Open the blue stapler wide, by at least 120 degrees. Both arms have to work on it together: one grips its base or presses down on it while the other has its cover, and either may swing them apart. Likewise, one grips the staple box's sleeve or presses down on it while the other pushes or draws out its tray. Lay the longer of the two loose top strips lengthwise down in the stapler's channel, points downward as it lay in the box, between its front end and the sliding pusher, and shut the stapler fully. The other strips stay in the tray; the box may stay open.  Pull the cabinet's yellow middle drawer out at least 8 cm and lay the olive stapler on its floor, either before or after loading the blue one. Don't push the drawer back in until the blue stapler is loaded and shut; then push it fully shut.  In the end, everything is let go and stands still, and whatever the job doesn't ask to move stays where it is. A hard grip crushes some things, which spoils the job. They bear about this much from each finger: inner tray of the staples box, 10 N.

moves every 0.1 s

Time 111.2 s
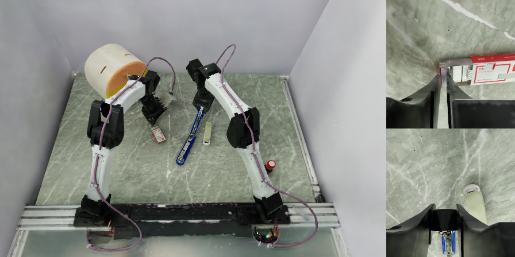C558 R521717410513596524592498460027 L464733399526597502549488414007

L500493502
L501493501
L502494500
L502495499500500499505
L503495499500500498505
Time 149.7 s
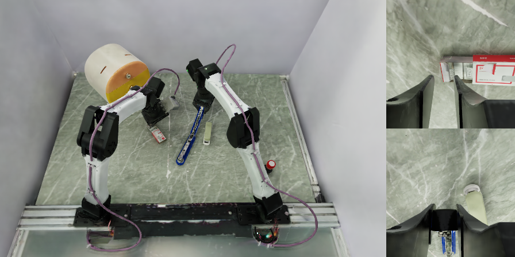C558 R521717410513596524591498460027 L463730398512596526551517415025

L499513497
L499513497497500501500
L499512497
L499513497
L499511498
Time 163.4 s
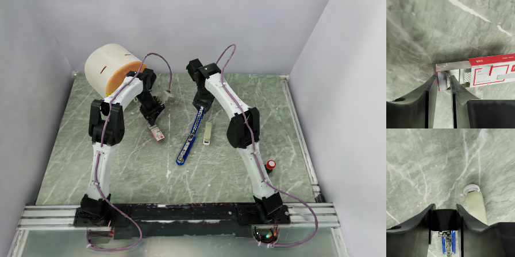C558 R521717410513596524591498460027 L464732398532594492550476416016

L500502499
L501498501
L501498502
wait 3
L500500500501500500500
L500501500502500501500
L500501500503500501500
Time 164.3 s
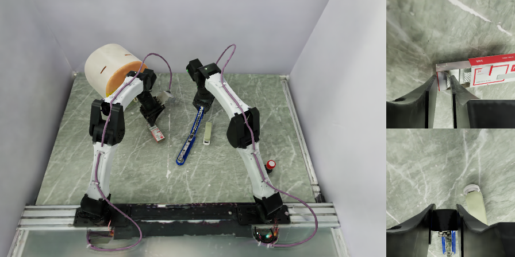C558 R521717410513596524591498460027 L464732398532594491550476417016

L500502500504500502500
L499502499505500503500
L498499500506499503500
L498497501507499504500
L498498501507500505500
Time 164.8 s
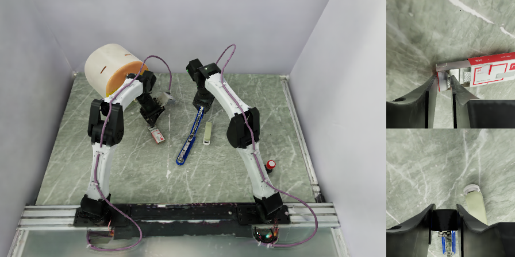C558 R521717410513596524591498460027 L464734398532595493550477416016

L497498501507500505500
L497499501507500506500
L497500501506500505500
L497500501505500505500
L497501501505500505500
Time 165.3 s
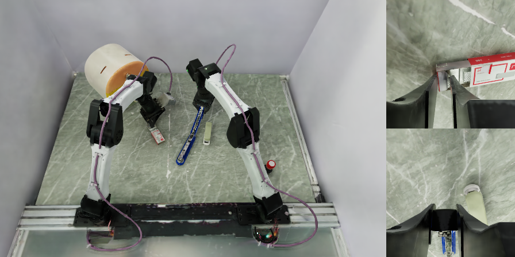C558 R521717410513596524591498460027 L464734398531595496550480416016

L497501501504500505500
L497501501504500505500
L497501501504500504500
L497501501504500504500
L498501501503500504500
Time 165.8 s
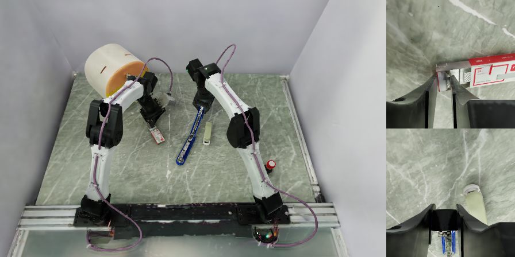C558 R521717410513596524591498460027 L464734398529596498550483415016

L498501501502500503500
L498500501
L498500501
L498500501
L498500501
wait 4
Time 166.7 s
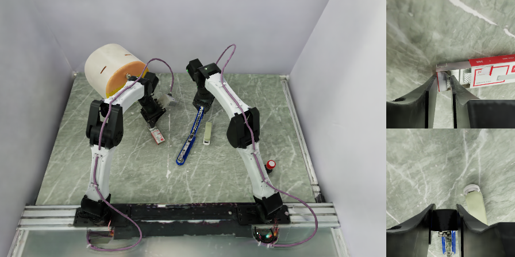C558 R521717410513596524591498460027 L464734398527596499550485415016

L499500500500499500514
L499500500500499500508
L500500499500500500505
L502500496
L502500497
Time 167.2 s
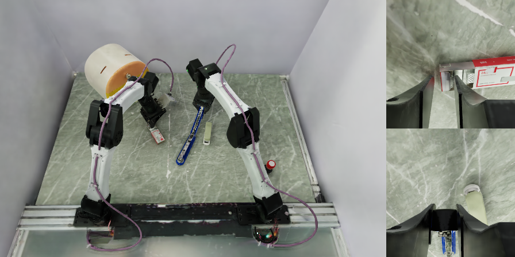C558 R521717410513596524591498460027 L463734398526597501551487415025

L501500497
L501500497
L502497498
L502495498500500499500
L502491499501500498500
L502488501
L502483501503500498500
L503478503504500497500
L504473504506500497500
L503471504506500497500
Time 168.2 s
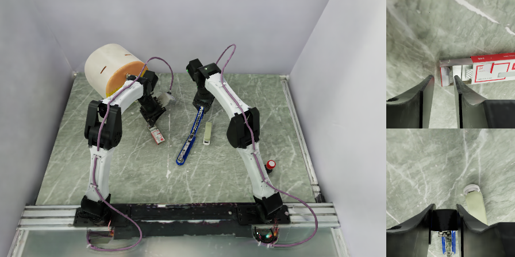C558 R521717410513596524591498460027 L463732399526596503551489415025

L504473504506500497500
L503477503505500497500
L502483501507500500500
L501487499510499502500
L500489500513498504500
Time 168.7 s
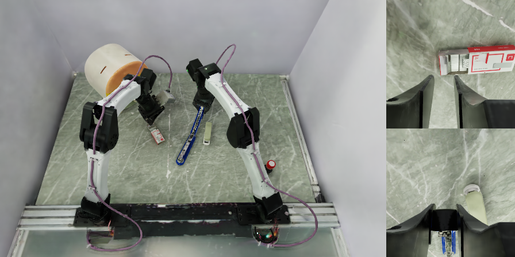C558 R521717410513596524591498460027 L462727398526596508551493414025

L502488504516498505500
L505487510519498506500
L505488511519498506500
L504489512519497506500
L503489512519496506500
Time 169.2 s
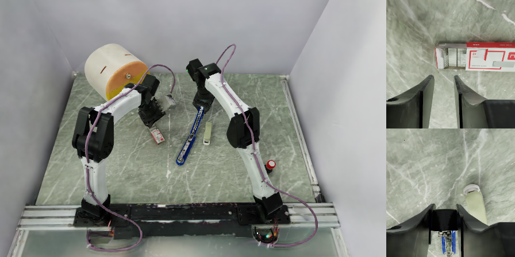C558 R521717410513596524591498460027 L461726395517596522551511415025

L502488512520496506500
L503488512520496506500
L504489513516497504500
L505491515512497502500
L504496515508498500500
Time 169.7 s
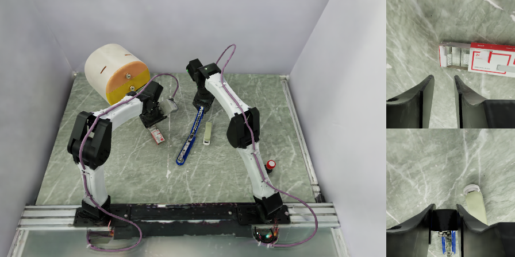C558 R521717410513596524591498460027 L461726395509593535551526418025

L503501511504498500500
L504502508503498500500
L503505507
L503508506501498500500
L504509506
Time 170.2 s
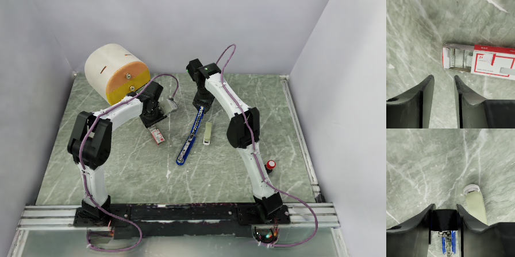C558 R521717410513596524591498460027 L461726396509593536551527418025

L504510505500499501500
L503513505
L503513505499499501500
L503512505
L503510505
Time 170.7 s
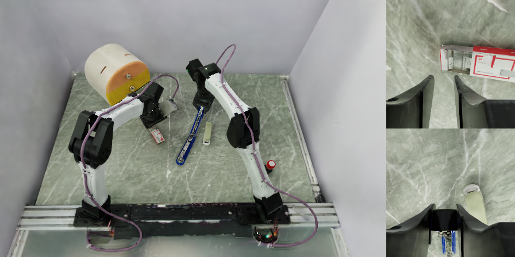C558 R521717410513596524591498460027 L461728395508593535551526418025

L504508505
L504507506
L504507506
L504505505
L504501505
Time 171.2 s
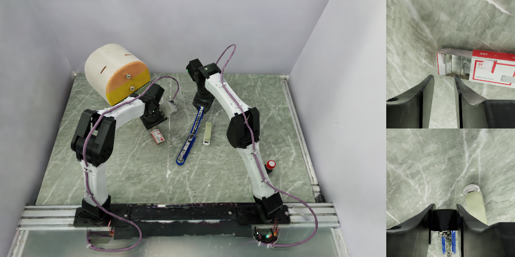C558 R521717410513596524591498460027 L461731395507594534551525418025

L504497505
L503495505
L502496504
L501496503
L501496503
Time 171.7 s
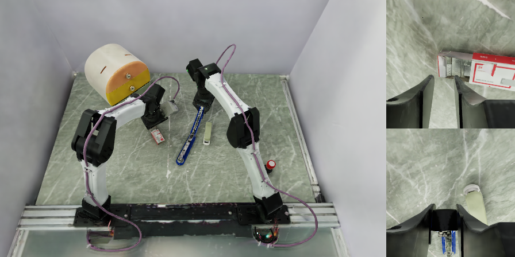C558 R521717410513596524591498460027 L461731396507594535552526418025

L501496503
L501497502
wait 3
L500504499
L500507498498500500500
L500507498
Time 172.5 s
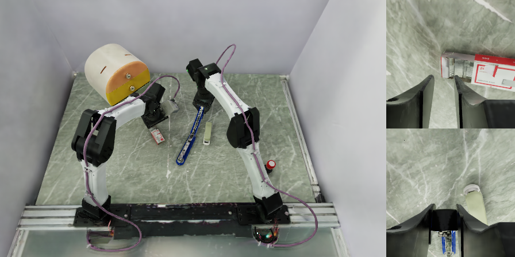C558 R521717410513596524591498460027 L462730397508593536552527419025

L500508498
L500509498497500501500
L500509498
L500509498
L499508497
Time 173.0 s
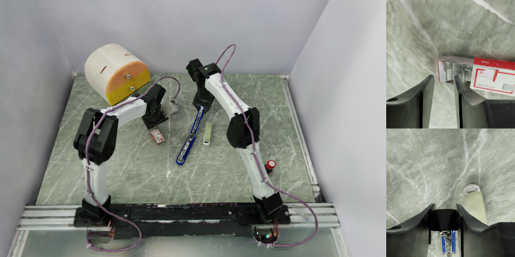C558 R521717410513596524591498460027 L462732397507594534551526418025

L499507497498500501500
L499507497
L499508497
L499506497
L499505497
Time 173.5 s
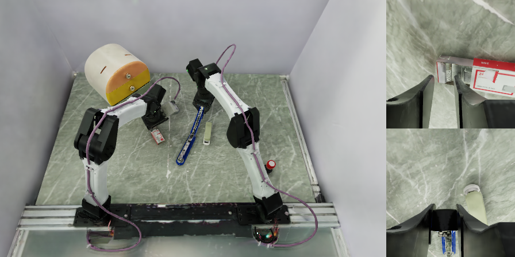C558 R521717410513596524591498460027 L462733397507594533551525418025

L499505497
L500505497
L499505497
L499505497
L500505497
L500504498
L499504497
L499504498
L499504498
L500504497
L499504498
L499504498
L499504498
L499504498
L499504498498500500495
L499503498499500500495
L499503498499500500494
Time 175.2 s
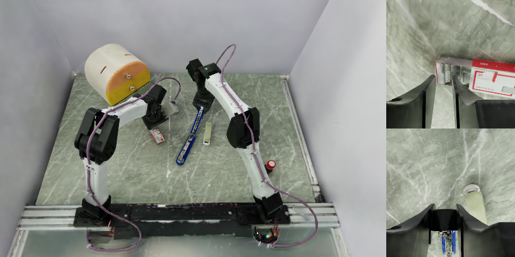C558 R521717410513596524591498460027 L462733396506594533551525418020

L498503498499500500494
L498503498499500500495
L498502499
L498502499
L499502499
L499502498
L499502498
L499502498
L499502499
L499502498
L499502499
L499502498
L498502499
L499502498
L499502498
L499502498
L499502499
L499502499
L499502499
L499502499
L499502500500500500495
L499501500500500500507
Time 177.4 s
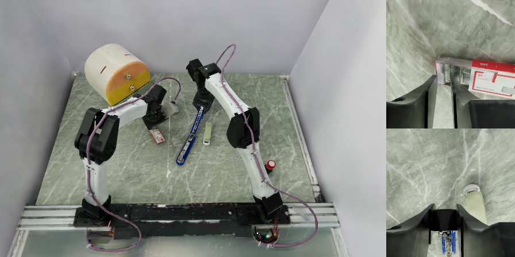C558 R521717410513596524591498460027 L462733396506594533551525418017

L499500500
L499498500
L499497500
L499496500
L499496500499500499500
L499495500
L499495500497500498500
L501495499496501498500
L501495499495501497500
L501495499494501496500
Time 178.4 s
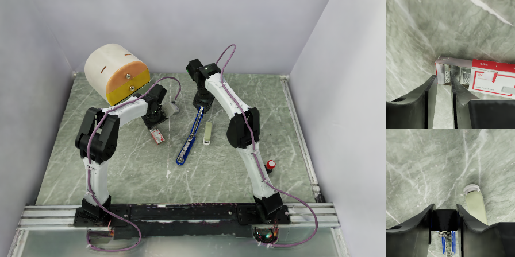C558 R521717410513596524591498460027 L462733396506595532551525418016

L501494499494501495500
L501494499494501495500
L501494499494501495500
L501494498493501495500
L501494498493501495500
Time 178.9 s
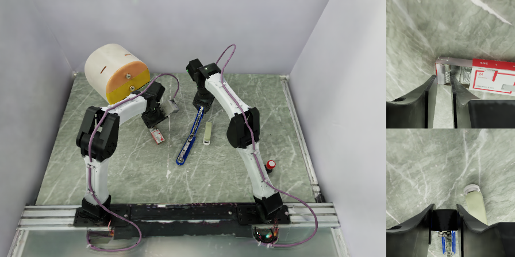C558 R521717410513596524591498460027 L462734397509596527553518417016

L502493498493501495500
L501493498494501495500
L501493498494501496500
L501493498496501496500
L502493498496501497500
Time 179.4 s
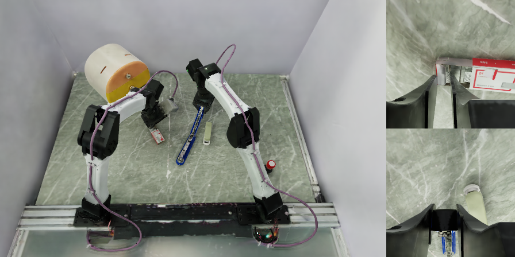C558 R521717410513596524591498460027 L462734397512597523554513417016

L501493498497501497500
L501493498497501497500
L502493498498501498500
L502493499
L502493500
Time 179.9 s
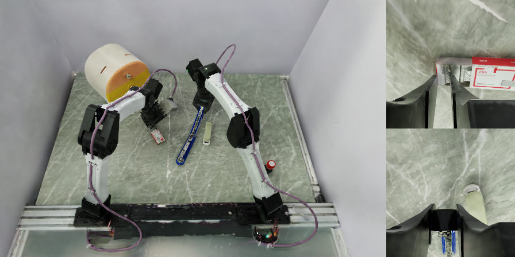C558 R521717410513596524591498460027 L462734396514597520554509416016

L501493501
L501493504
L501494505503501500500
L501494506504501500500
L500494507504500500500
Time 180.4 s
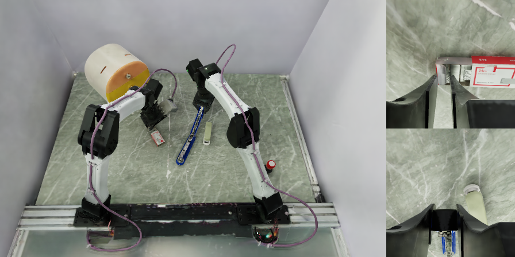C558 R521717410513596524591498460027 L462733394514598517553507415015

L500495507504500500500
L500494507503500499500
L500495506
L501495506501500498500
L501496504499500498500
L500496503498500497500
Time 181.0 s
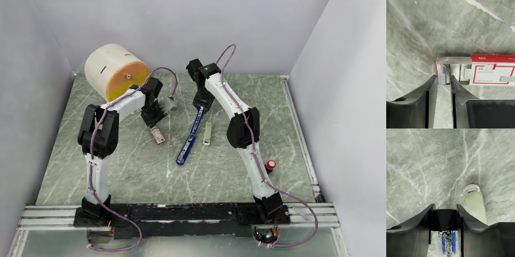C558 R521717410513596524591498460027 L463731397515597520552509415015

L499500499495499497500
L498505493492499497500
L498508492491500497500
L499510491491500497500
L499511490490500498507
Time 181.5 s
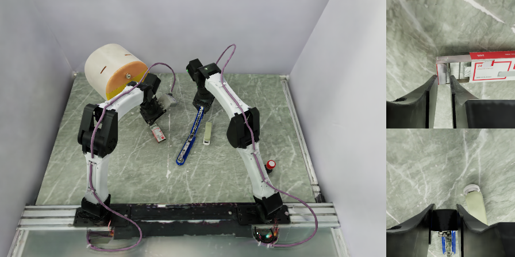C558 R521717410513596524591498460027 L462730398518597519553506416015

L499510490491500498500
L499510491491500498500
L499510490492500498500
L499509491493500498500
L499509491494500499500
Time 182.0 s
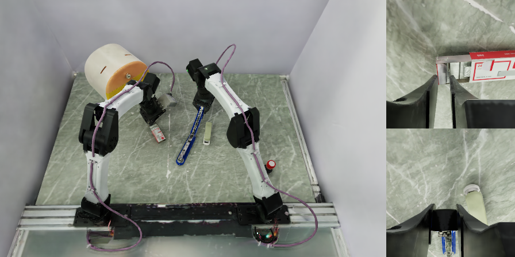C558 R521717410513596524591498460027 L462730398520597515553502415014

L499509492494500499500
L499508493495500500500
L499506495496500500500
L500502497
hold
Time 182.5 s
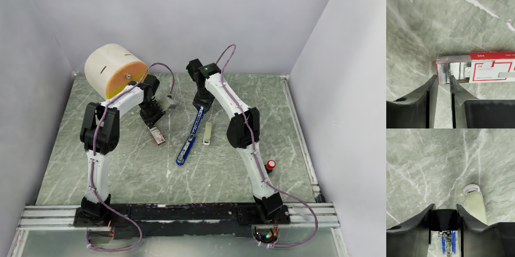C558 R521717410513596524591498460027 L462733396520597510553497415014

hold
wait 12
L500499501500500499500
L500499501499500499500
L500499501498500498500
L499500500496500498500
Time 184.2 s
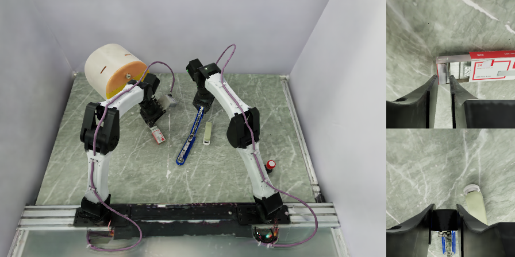C558 R521717410513596524591498460027 L463731397522597510553497415014

L498503497494500497500
L497505495493500498500
L497505494493500498500
L498503494493500498500
L499503495495501498500
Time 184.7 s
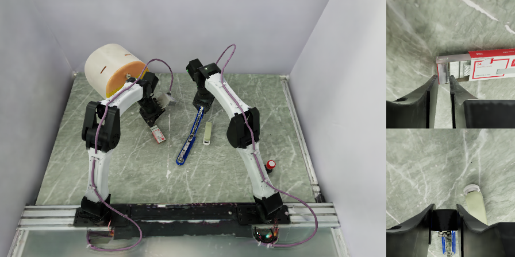C558 R521717410513596524591498460027 L462731397524597506553492416014

L499503495496501499500
L498503495497501499500
L498503495497500499507
L498503496
L498503497
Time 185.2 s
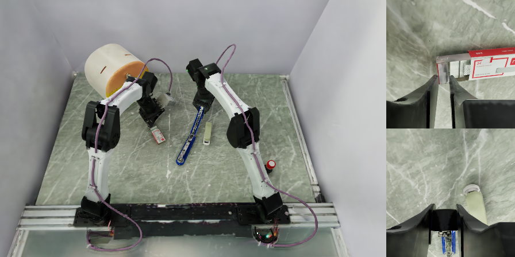C558 R521717410513596524591498460027 L462731396526597504553489416013

L499502498
L500502498
L500502499
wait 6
L500502499501500501500
L500502499
L500503499502500502500
L499503500502500502500
L498503500503500502500
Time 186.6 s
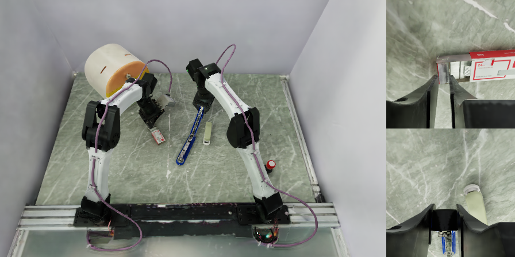C558 R521717410513596524591498460027 L462733396526597503553489416013

L498501501503500502500
L498501500503500503500
L498501500503500503500
L498501500503500503500
L498501500503500503500
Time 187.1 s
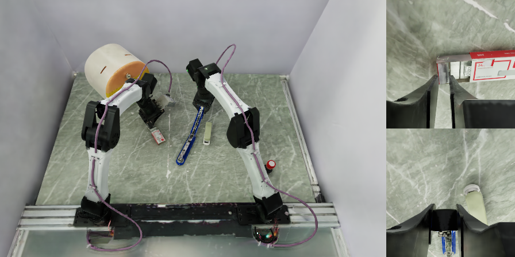C558 R521717410513596524591498460027 L462733396526596504553489416013

L498501500502500503500
L498501500502500502500
hold
hold
hold
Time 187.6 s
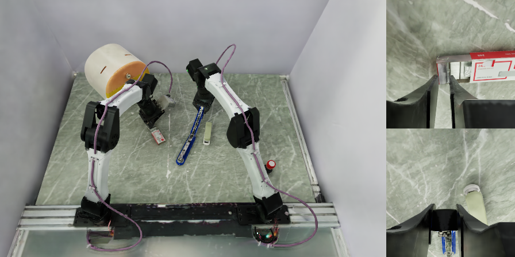C558 R521717410513596524591498460027 L462733396525597506553492416013

hold
hold
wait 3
L499501500500499501514
L499501500500499501514
L500500501500500500511
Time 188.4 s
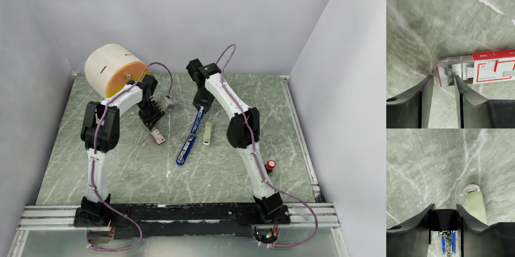C558 R521717410513596524591498460027 L461734396522597506553493416027

L503497502
L504497501
L504497501
L504497502
L504497501
L504497501
L504497501
L503497502
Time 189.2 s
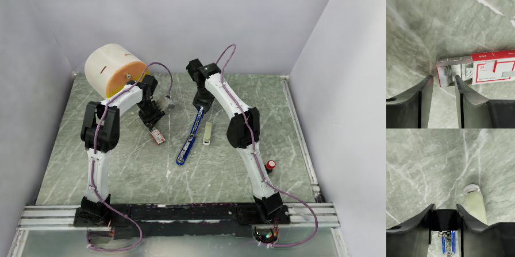C558 R521717410513596524591498460027 L461734396523597506553493416027

L502497502
L501497502
hold
hold
hold
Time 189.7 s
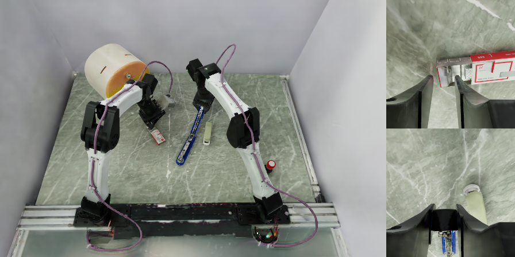C558 R521717410513596524591498460027 L462733396524597506553492416027

hold
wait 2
L500498501
L500496501
L500494502502499500500
L500493501
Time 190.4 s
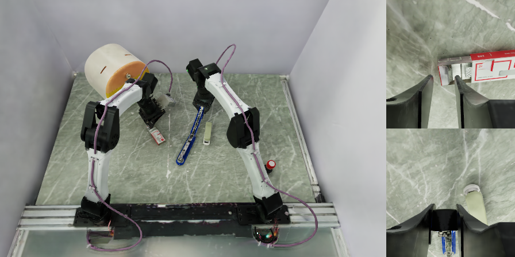C558 R521717410513596524591498460027 L462732397524597507553493416027

L499495500
L499495500
L497496501502499501495
L495496503503499503495
L492496504504499504494
L491496505504499506495
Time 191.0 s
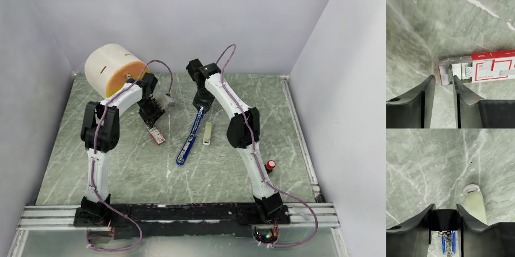C558 R521717410513596524591498460027 L462732397523597507553493416021

L489496506504498506500
L489496506505499506500
L491496505504499505500
L494495504504499504500
L495496504503499503500
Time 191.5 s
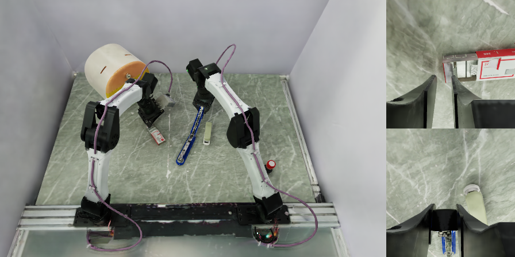C558 R521717410513596524591498460027 L460732397520598508554496416018

L495495503503499503500
L495495504503499502500
L497495503503499502500
L498495503503500501500
L500496502
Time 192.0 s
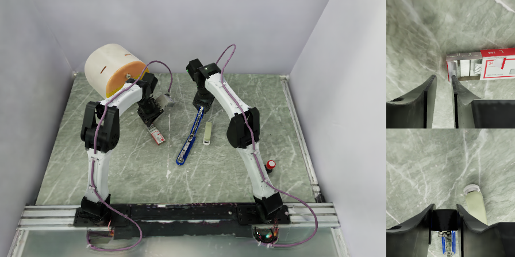C558 R521717410513596524591498460027 L459732398518598509554498416018

L500496501
L500496500
L500497499
L500500497
L499503496
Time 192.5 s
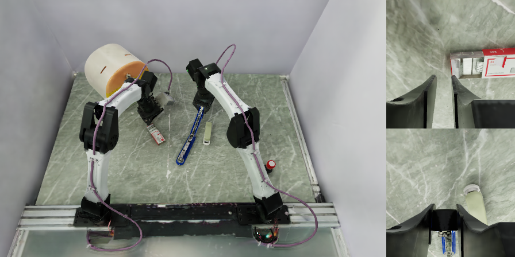C558 R521717410513596524591498460027 L459730399518598512554500416018

L499504496
L500503497
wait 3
L502501499499500499500
L502503499
L501505498498500499500
L501506498
L501508498497500500500
L502509497497500500500
L501510497497500500500
L501510497497500500500
L501510497496500500500
L501510497497500500500
L501510497497500500500
L501510497497500500500
L501510498497500500500
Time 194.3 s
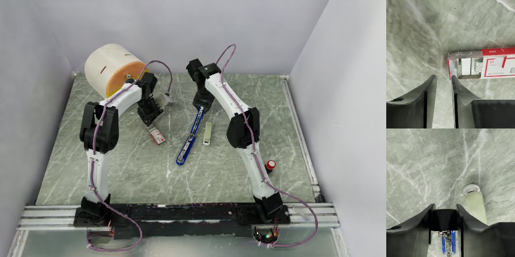C558 R521717410513596524591498460027 L459731398518598511554500416018

L501508498
L501504499
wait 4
L501497500
L501494501501500499500
L501491502
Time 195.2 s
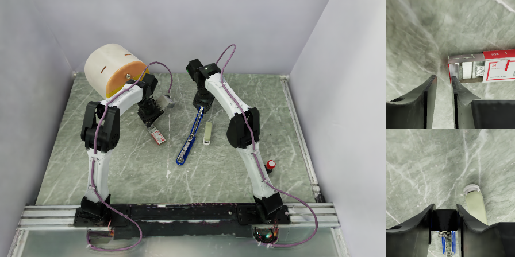C558 R521717410513596524591498460027 L459734398518598509554498416018

L501488503503500499500
L501483504504500499506
L501478505506500498506
L501473506507500498505
L501468507508500498500
